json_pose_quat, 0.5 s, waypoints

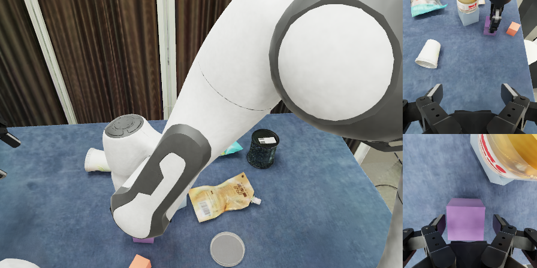R 336 102 44, -1 -2 -100, -5 -100 2, 70. L 398 384 222, 4 -50 -86, -100 -8 0, 85. Camera -57 -3 722, 73 -5 -68, -4 -100 3
{"right": {"position": [0.336, 0.102, 0.044], "rotation": [0.008, 1.000, -0.026, -0.005], "gripper": 0.070}, "left": {"position": [0.398, 0.384, 0.222], "rotation": [0.179, 0.709, -0.654, 0.192], "gripper": 0.085}}

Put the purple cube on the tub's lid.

{"right": {"position": [0.339, 0.108, 0.034], "rotation": [0.003, 0.999, -0.038, -0.002], "gripper": 0.030}}
